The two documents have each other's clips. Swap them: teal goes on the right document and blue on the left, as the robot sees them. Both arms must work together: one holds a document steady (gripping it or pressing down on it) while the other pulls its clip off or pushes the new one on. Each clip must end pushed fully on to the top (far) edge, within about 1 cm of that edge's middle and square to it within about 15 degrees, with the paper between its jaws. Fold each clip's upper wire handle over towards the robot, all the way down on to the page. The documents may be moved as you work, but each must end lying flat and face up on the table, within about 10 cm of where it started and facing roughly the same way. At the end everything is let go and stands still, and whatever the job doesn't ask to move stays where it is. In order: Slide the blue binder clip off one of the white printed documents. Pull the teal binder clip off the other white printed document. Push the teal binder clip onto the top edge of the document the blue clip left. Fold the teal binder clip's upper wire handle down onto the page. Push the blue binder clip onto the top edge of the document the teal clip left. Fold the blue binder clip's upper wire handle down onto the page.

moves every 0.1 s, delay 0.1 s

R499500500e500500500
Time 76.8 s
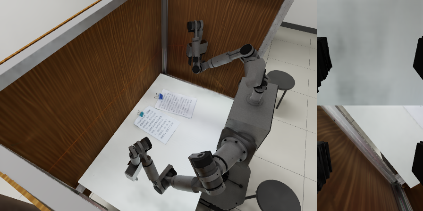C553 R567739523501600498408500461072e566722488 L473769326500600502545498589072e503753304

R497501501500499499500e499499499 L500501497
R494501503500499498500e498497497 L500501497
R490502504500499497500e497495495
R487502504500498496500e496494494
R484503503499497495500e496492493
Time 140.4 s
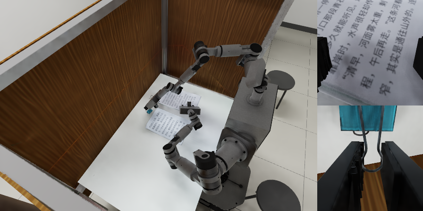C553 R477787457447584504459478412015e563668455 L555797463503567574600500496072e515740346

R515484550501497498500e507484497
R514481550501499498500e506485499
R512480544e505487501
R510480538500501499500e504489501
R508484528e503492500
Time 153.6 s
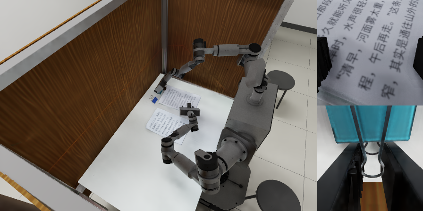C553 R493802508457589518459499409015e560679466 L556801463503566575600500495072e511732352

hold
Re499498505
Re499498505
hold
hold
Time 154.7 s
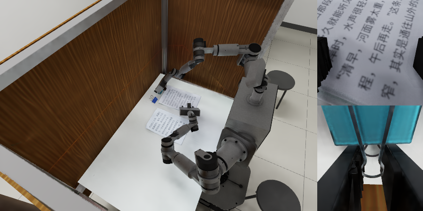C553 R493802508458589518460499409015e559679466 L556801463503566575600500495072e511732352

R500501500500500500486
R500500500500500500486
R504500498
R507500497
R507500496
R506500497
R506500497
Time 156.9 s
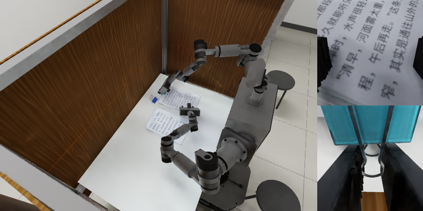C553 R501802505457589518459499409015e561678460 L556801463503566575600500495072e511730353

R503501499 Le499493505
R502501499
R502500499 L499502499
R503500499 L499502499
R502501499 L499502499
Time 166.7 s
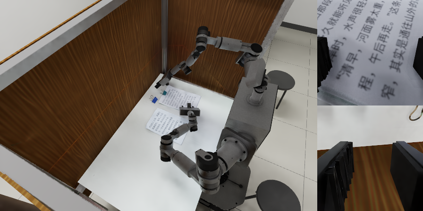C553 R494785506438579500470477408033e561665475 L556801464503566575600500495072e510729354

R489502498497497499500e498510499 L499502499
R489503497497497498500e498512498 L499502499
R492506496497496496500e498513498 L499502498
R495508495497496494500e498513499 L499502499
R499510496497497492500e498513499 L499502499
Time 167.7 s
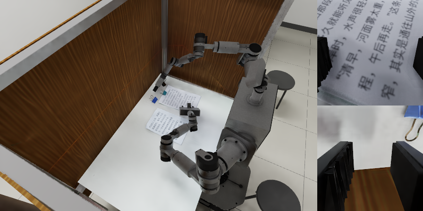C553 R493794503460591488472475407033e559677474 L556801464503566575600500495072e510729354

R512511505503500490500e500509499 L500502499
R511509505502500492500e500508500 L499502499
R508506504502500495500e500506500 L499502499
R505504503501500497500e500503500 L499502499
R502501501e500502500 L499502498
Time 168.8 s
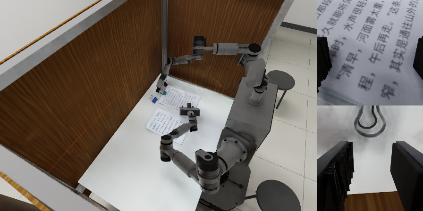C553 R498798506471595491469482407033e559681473 L556801464503566575600500495072e510729354

L499502499
L499502498
R500500500500500500474 L499502499
R500500500500500500474 L499502499
R500500500500500500493 L500502499
L499502499
L499502498
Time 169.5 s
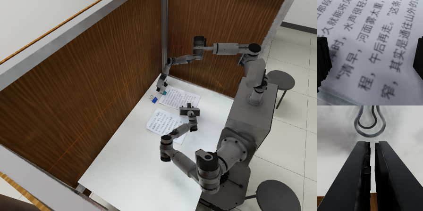C553 R498798506471595491469482407004e559681473 L556801464503566575600500495072e510729354

L499502498
L499502499
L499502499
L499502499
R504499499 L499501499
R509499498 L499502499
R510495499 L499502499
R508491498 L499502498
R507490498501500500500 L499502498
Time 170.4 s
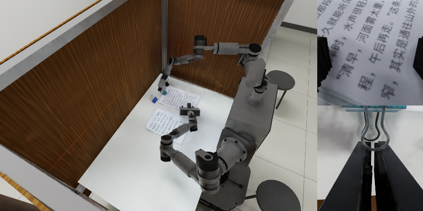C553 R502796505472596492468482407004e559678471 L556801464503566575600500495072e510729354

R507491498
R508492498502500499500 L500502499
R509492498
R510492497502500498500 L499502499
R510494497503500498500 L498502499
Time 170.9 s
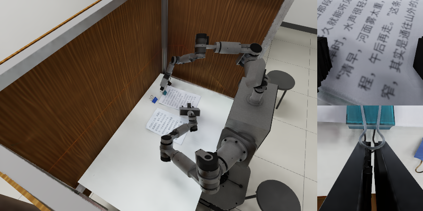C553 R507792504474596494468486406003e561673467 L556801464503566575600500495072e510729354

R510496496503499498500 L499502499
R511497495503499498500 L500502498
R511498495504500499500e503488493 L499502498
R511499495504500499500e503487495 L499502499
R511501494502500498500 L499502499
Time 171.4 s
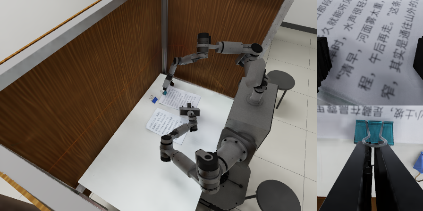C553 R512791502477597500468493406003e562669461 L556801464503566575600500495072e510729354

R510502495503500498500 L499501499
R507506496504500500500 L499502499
R504509496504500502500 L499502499
R502512496503500503500e499498503 L499502499
R500513497502500504500e498498508 L499502498
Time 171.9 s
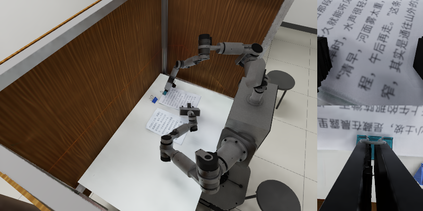C553 R515794500475596507468499405003e563668457 L556801464503566575600500495072e510729354

R499512497502500504500 L499501498
R499512498503500504500 L499502499
R499510498 L499502499
R500509499e497501510 L499502499
R500506500e497497514 L499502499
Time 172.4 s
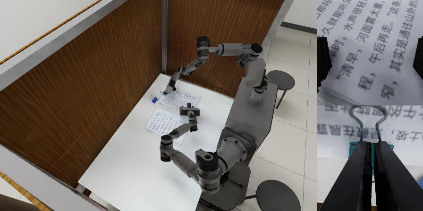C553 R514800500470595511468501405003e563670457 L556801464503566575600500495072e510729354

R500504499 L499502499
R500502500 L499502499
L499502498
R505498498 L499502498
R510495496 L499502499
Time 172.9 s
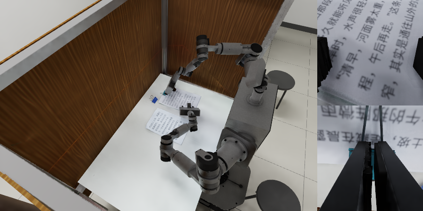C553 R515801500470595511468500405003e562670459 L556801464503566575600500495072e510729354

R507496497e501492502 L499502499
R506498498e500493504 L499502499
R509499497 L499502499
R509500496 L499502498
R508500496 L499502498
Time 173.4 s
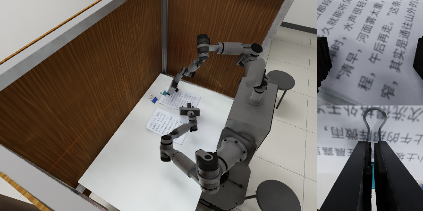C553 R520800498470595510468500405003e563668458 L556801464503566575600500495072e510729354

R508500497 L500502499
R507500498e500496503
R506501498e499495506 L499502499
R503503498 L499501499
R501505499 L499502498
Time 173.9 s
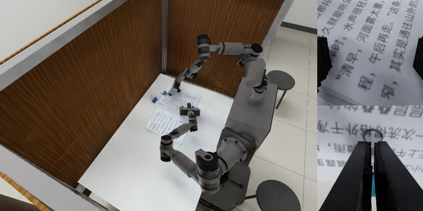C553 R523800496470595510468500405003e563667457 L556801464503566575600500495072e510729354

R501505500 L499502499
R501505500 L499502499
R500504500e498500508 L499502499
R500504500e498499509 L499502499
L499502498
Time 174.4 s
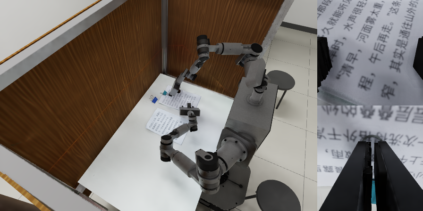C553 R523802496470595510468500405003e563668458 L556801464503566575600500495072e510729354

L499502498
R500493500 L499502499
R500487500 L499502499
R499491500 L499502499
R500497500 L499502499
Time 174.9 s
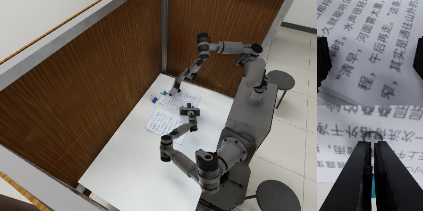C553 R523799496469595510468500405003e563666459 L556801464503566575600500495072e510729354

L499502499
L499501499
L499502498
L499502498
L499502499
L499502499
R498487499500500500536 L498489497
R495474498500500500536 L497476495
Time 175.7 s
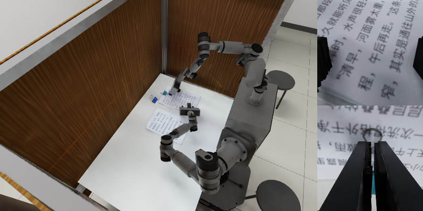C553 R524798497470595511468501405027e564662461 L556801462503567574600501495072e509728354

R489468496499500500512 L493470491
R484468494 L491469488
R489481497 L493483492
R496494499 L497495498
hold
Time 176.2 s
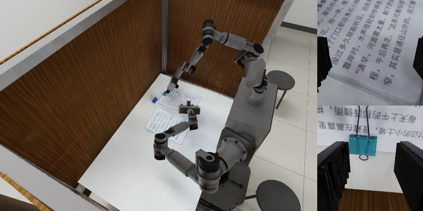C553 R518786495470595510469500405040e566650470 L553789459503567574600501495072e502723352

L499501499
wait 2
L498503495499498499500e499504496
L494506482498496498500e496517483
L488510466497494496500e492532464
L478513452496491495500e492543447
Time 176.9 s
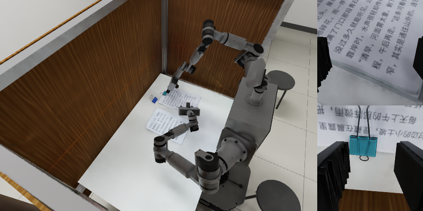C553 R518786495470595510468500405040e566650470 L550791452501569573600498500072e501729343

L466514440494488496500e496546434
L456514432493486497500e502543426
L450513427493485499500e507536424
L451511429492486501500e510526430
L460509439493489501500e511517444
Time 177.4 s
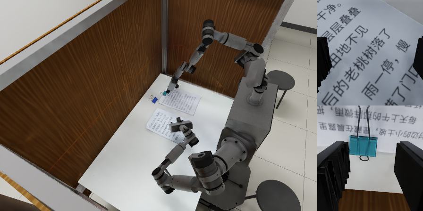C553 R518786495470595510468500405040e566650470 L527797417486577562597498524072e502748313

L476505461496493501500e507508465
L491503484498497500500e503503487
L499501497
hold
hold
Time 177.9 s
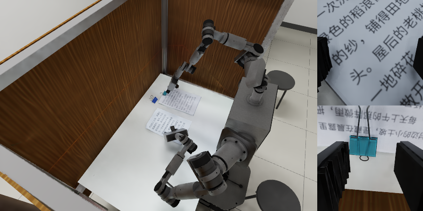C553 R518786495470595510468500405040e566651470 L521799407481579558595500531072e504751300

hold
R495501498501501501500e499503497
R482503493502502502500e497507497
R468505486502503503500e494512500
R458505482503505504500e492516502
R453503480503507506500e492518502
R455499480501509506500e492519501
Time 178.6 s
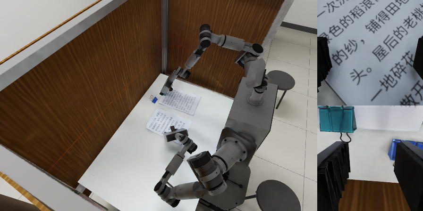C553 R501787489464592518459502409040e564656470 L521799407481579558595500531072e504751300

R461496486501510506500e493517502
R471497489500510505500e494514502
R483498495500506502500e496510502
R494499498e499504501
hold
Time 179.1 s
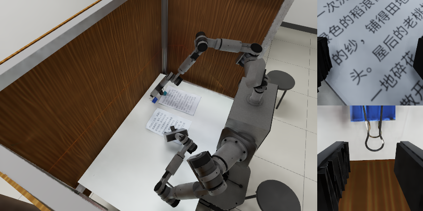C553 R488785484461589523448500415040e561663471 L521799407481579558595500531072e504751300

hold
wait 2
R494511501500499500500e497512501
R485531506500496500500e491534509
R486536509500496500500e491539513
R496521507e496521507
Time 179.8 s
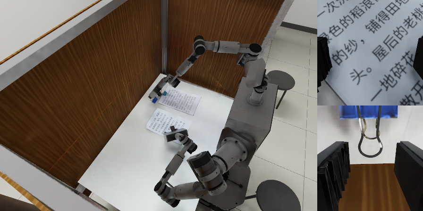C553 R484795486460589522451500413040e559669472 L521799407481579558595500531072e504751300

R500506501
hold
hold
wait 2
R500500500500500500495
R500500500500500500495
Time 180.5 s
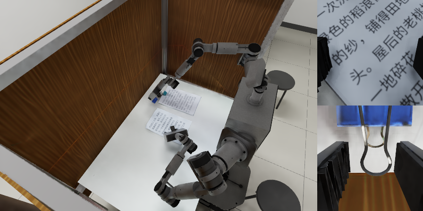C553 R483796487460589522452500413037e558674474 L521799407481579558595500531072e504751300

R500500500500500500495
R500500500500500500495
R500500500500500500495
R500500500500500500495
R500500500500500500495
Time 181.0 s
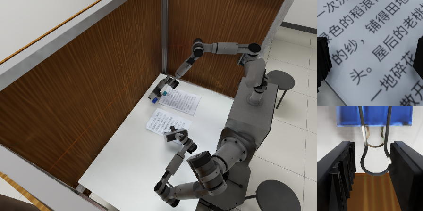C553 R483796487460589522452500413028e558674474 L521799407481579558595500531072e504751300

R500500500500500500495
R500500500500500500495
R500500500500500500495
R500500500500500500495
R500500501500500500495
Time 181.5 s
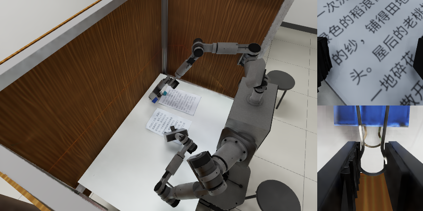C553 R483796487460589522452500413020e558674474 L521799407481579558595500531072e504751300

R501500500500500500495
R500500500500500500495
R499500500500500500509
hold
hold
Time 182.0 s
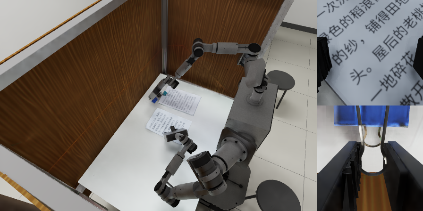C553 R483796487460589522452500412019e558674473 L521799407481579558595500531072e504751300

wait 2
R498500495 L500504500
R497500489501500501500 L500509500
R495499487501500502500 L500511500
R496500487501499502500 L500511500
R495500487 L500506500
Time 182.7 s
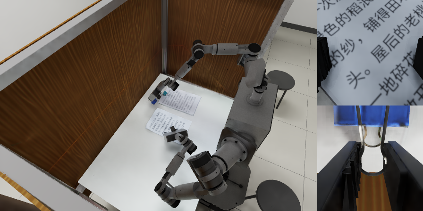C553 R482796482458588523451500413019e558675469 L521802408481578559595500530072e505752299

R495500487501499502500 Le506504498
R495500487 Le507504497
R496500488501499501500
R496500487501500502500
R496500487
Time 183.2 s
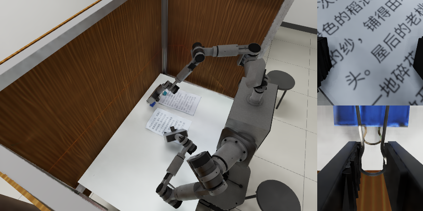C553 R479796475455586524452499412019e559677464 L521802408481578559595500530072e506753298

R495499487501499501500
R495500487501499502500
R496500487
R496500487501499501500
R495500487501499502500 Le506504498
